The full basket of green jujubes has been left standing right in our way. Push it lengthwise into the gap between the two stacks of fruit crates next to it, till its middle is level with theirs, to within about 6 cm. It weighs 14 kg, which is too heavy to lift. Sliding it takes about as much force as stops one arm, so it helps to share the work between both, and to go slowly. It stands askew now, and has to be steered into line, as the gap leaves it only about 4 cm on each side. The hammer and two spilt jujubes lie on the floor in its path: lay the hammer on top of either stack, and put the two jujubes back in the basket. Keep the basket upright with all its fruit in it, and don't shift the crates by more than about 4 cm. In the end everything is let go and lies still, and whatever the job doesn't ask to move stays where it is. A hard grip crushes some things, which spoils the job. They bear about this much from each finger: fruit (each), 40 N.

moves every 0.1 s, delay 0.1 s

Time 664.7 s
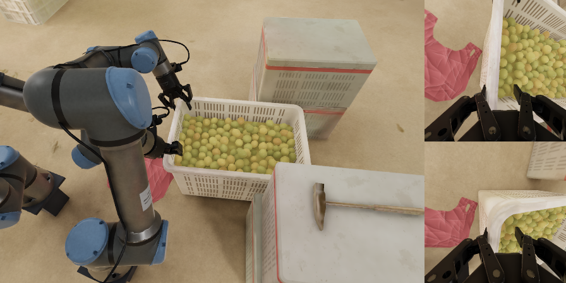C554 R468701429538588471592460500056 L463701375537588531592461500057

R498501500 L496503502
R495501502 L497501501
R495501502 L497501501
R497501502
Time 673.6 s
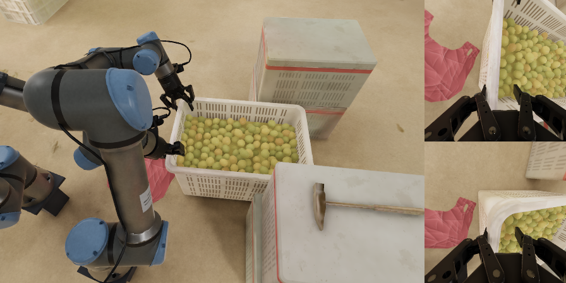C554 R470702428538588471592460500056 L465701375538587531592460501057

R508496499 L504496499
R508496499 L504495499
R508495499 L504495499
R508495499 L505494499
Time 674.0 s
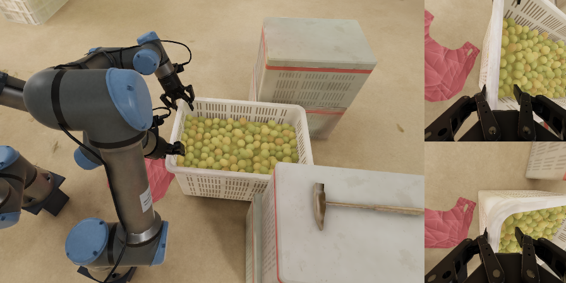C554 R470702428538588471592460500056 L465701375538587531592460501057

R509494499 L505494499
R509495499 L505494499
R509494499 L505494499
R508494499 L505494499
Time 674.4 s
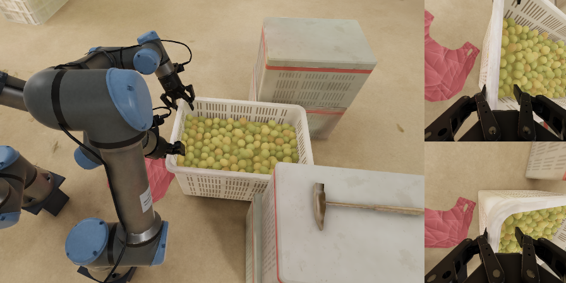C554 R471701428538588471592460500057 L466700375538587531592460501057

R509494499 L505493499
R509494499 L505494499
R509494499 L505494499
R508495499 L505494498
R509495499 L505494498
R508496499 L505495498
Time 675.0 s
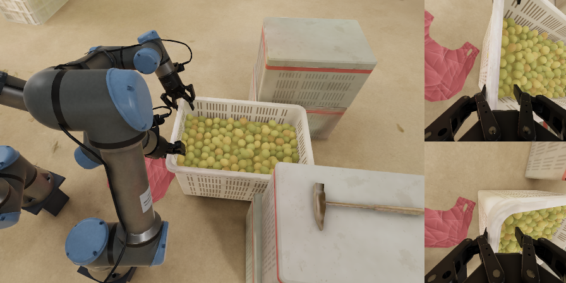C554 R471701428538588471592460500057 L466700375538587531592460501057

R509496499 L505495499
R509496499 L505495499
R509496499 L506495499
R509496499 L506495498
R509496499 L506495498
R509496499 L506496499
R509496499 L506495498
R509496499 L506496498
R509496499 L506496498
R509496499 L505496498
R508496499 L505496499
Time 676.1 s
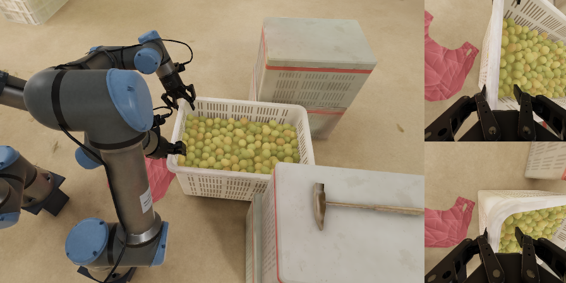C554 R472701428538588471592460500057 L467700374538587531592460501057

R508496499 L505496499
R509496499 L505496498
R509496499 L506496498
R509496498 L506496498
R509496498 L506496498
R500500500500500500500 L500500500500500500500
R500500500 L500500500
R499496501 L499497501
R499497502 L497498502
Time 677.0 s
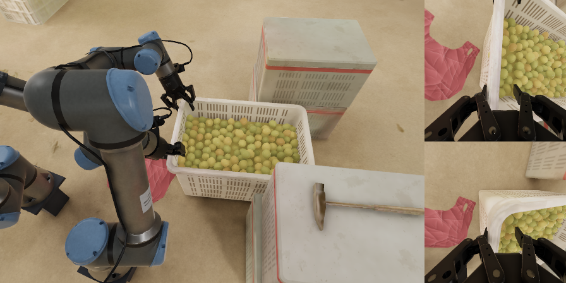C554 R471701428538588471592461500056 L466700374537587531592460501056

R495497504 L495500502
R496498503 L496501501
R496499502
hold
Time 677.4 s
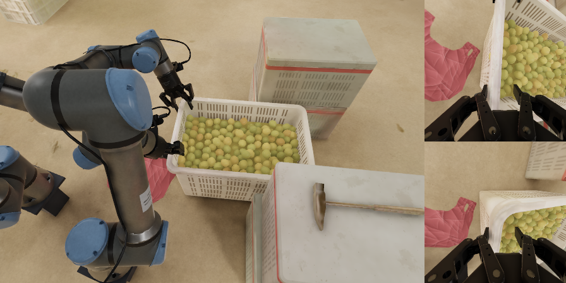C554 R470700429538588471592460500056 L465700375538587531592460501056

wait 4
R502501499 L501501499
R503502498500501499500 L502502499500501499500
R504504497 L502503498
R505504497 L502503498
R505504498 L501504499
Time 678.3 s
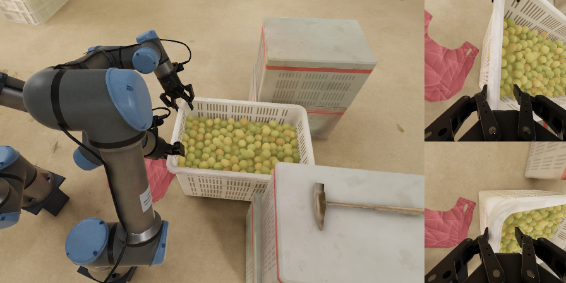C554 R470701429538588471591460500056 L466700374539587531591459500056

R505503498 L502504499
R504502498 L502501499
R504501498 L503499499
R505500499 L503497500
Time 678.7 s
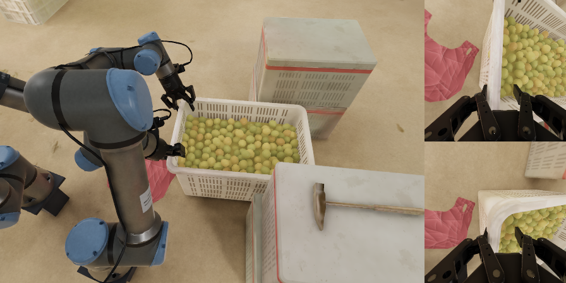C554 R471702428538588471592460500056 L466702374539587531591459500056

R506499499 L504496500
R506498499 L503497500
R507498498 L503497500
R507498498 L504496500
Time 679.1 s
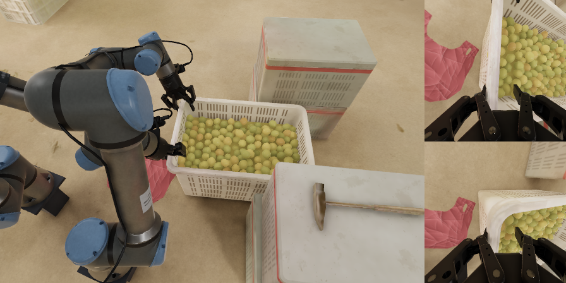C554 R471702428538588471592460500056 L467701374538587531592460500056

R508497499 L504496500
R508497499 L504495500
R508496498 L504495500
R509496498 L505494500
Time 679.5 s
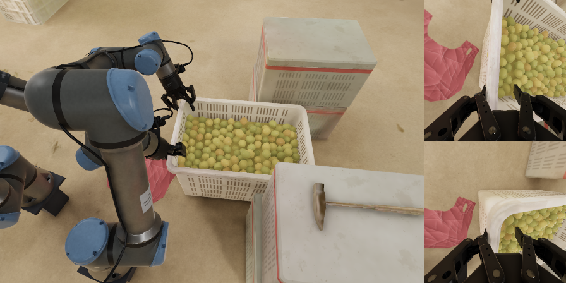C554 R471702428538588471592460500057 L467701374538587531592461500057

R509495498 L505494500
R509495498 L505493500
R509495498 L505493500
R509494499 L505493500
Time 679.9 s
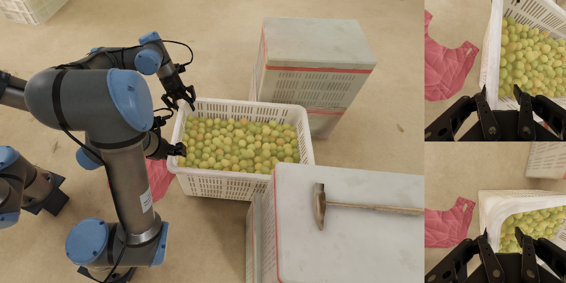C554 R471702428538588471592461500057 L467701374537588530592461500057

R510494499 L506492500
R510494499 L506492500
R510494498 L506492500
R510494498 L506492500
R509495498 L505493499
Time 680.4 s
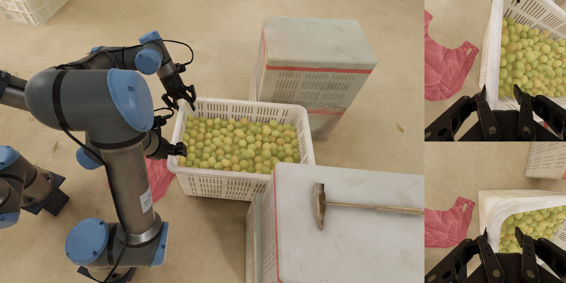C554 R472701428538588471592461500057 L467701374537588531592461500057

R510495498 L506493499
R509495498 L506493500
R510495498 L506494500
R510495498 L506494500
R510496498 L506494500
R509496498 L506494499
R510496498 L506494500
R510496498 L506494499
R510496498 L506494500
R510495499 L506494500
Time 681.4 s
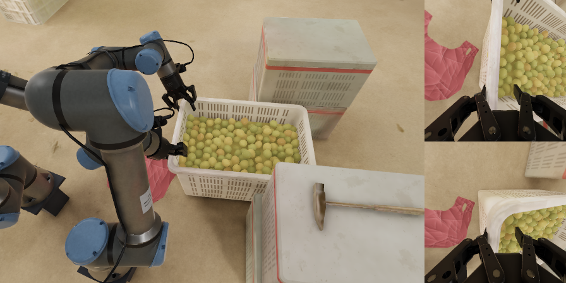C554 R472701428538588471592461500057 L468700373537588531592461500057

R510496499 L506494500
R510496498 L506494500
R509496498 L506494499
R510496498 L506494499
R510496498 L506494499
R510496499 L506494500
R500500500500500500500 L500500500500500500500
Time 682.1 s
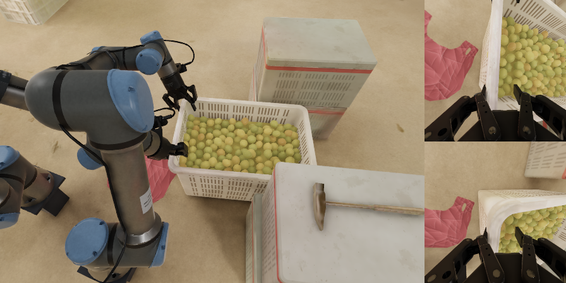C554 R473701428537588471592461500057 L468700373537588531592461500057

R500500500 L500500500500500500500
R498500500 L495500501
L495500501
L496499501
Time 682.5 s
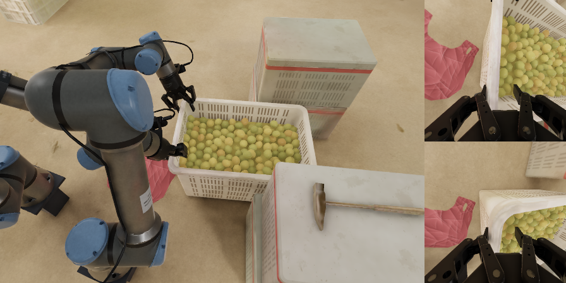C554 R472701428537588470592461500056 L467701373537588530592462500056

hold
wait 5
R501501499500500499500 L501501500500500499500
R502501499500500498500 L502502500501500497500
R503501499 L503503500
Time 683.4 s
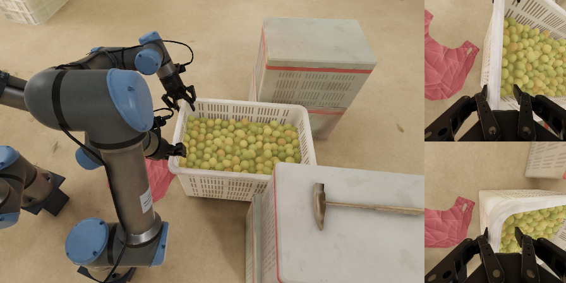C554 R472701427538588471592460500056 L467701373537588530592461500056

R502501499 L502504500
R503501499 L502502499
R503500499 L503499499
R504499499 L504498500
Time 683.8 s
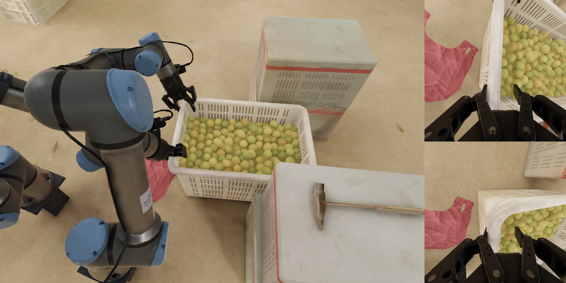C554 R472702427539587471591459500056 L467702373539587531591459500056

R505498499 L503498500
R506498499 L503498500
R507498499 L504497500
R507497499 L504496500
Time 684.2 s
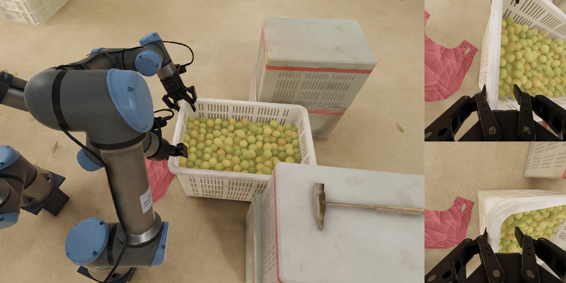C554 R473702427538588471592460500056 L468701373539587531591459500056

R507497499 L504496499
R507496499 L504495499
R508496499 L504495499
R508495499 L505495499
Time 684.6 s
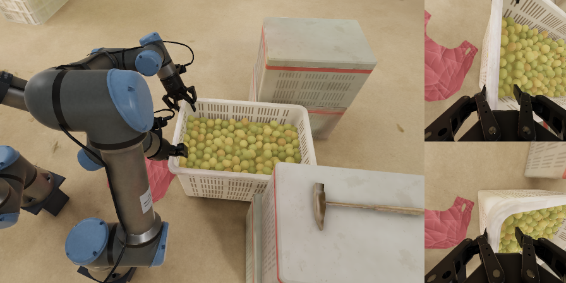C554 R473702427538588471592460500057 L468701373538587531592460500057

R508495499 L505494500
R509494499 L505494500
R509494499 L505493500
R509494499 L505493500
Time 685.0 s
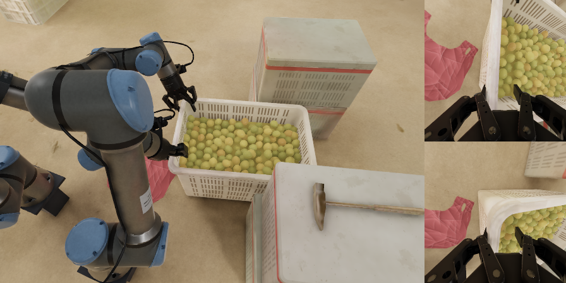C554 R473702427538588471592460500057 L468701373537587531592461500057

R509494499 L506493500
R509493499 L506492500
R509494499 L506493500
R509494499 L506493499
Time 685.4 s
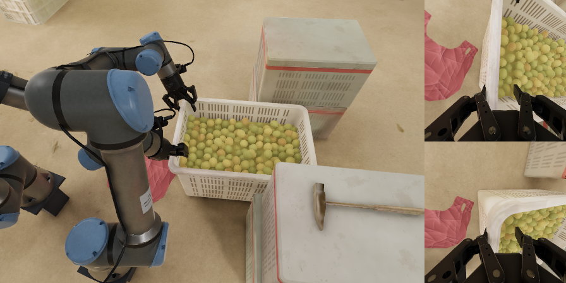C554 R473701427538588471592460500057 L469701373537588531592461500057

R508495499 L505494499
R509495499 L505494499
R508496499 L505495499
R509496499 L505495499
R509496499 L506495499
R509496499 L506495499
R509496499 L506495499
R509495499 L506495499
R509496499 L506495499
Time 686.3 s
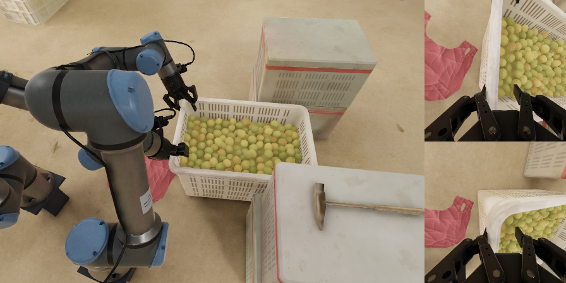C554 R473701427538588471592460500057 L469700373537587531592461500057

R510496499 L506495500
R500500500 L500500500500500500500
R500500500500500500500 L500500500
R495499501
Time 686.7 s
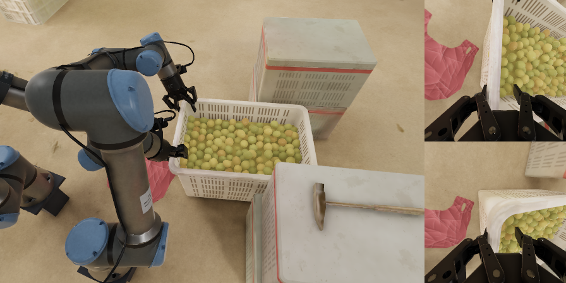C554 R473702427538588470592461500056 L468701373537588530592462500056

R496498501 L499502500
R495500501
hold
hold
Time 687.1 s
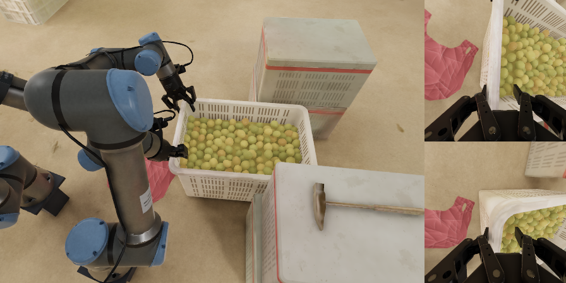C554 R472702427538588470592460500056 L468702373537588531592461500056

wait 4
R502500499
R504500499 L500500500500500498500
R505500498
R506500498 L499501500
R505500499 L500499500
R505500499 L501498500
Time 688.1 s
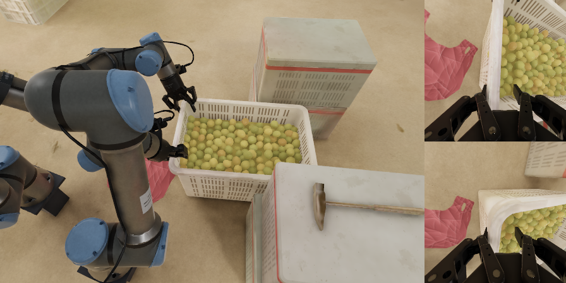C554 R473702427538588470592460500056 L468702373538587531592460500056

R505499500 L503497500
R506499499 L503496500
R506498499 L503496500
R507498499 L503496500
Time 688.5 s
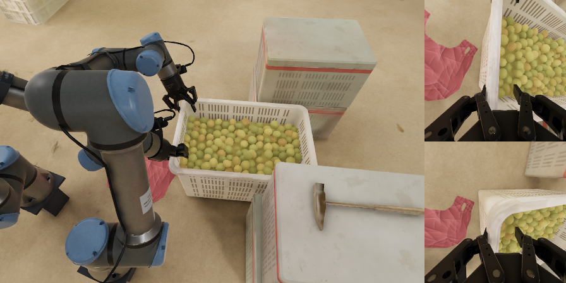C554 R473702427538588471592461500056 L469701373538587530592460500056

R508497499 L503496500
R508497499 L504495500
R508496499 L504495500
R508496499 L504494500
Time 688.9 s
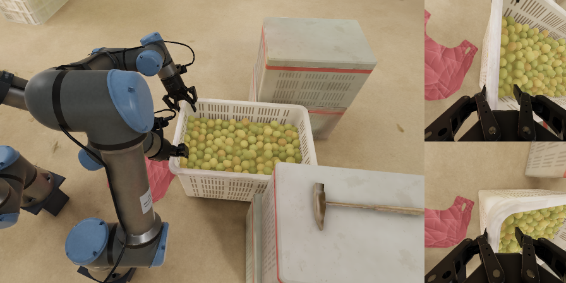C554 R473702427537588471592461500056 L469701373537588530592461500057

R508496499 L504494499
R509495499 L505494499
R509495499 L505493499
R509495499 L505493499
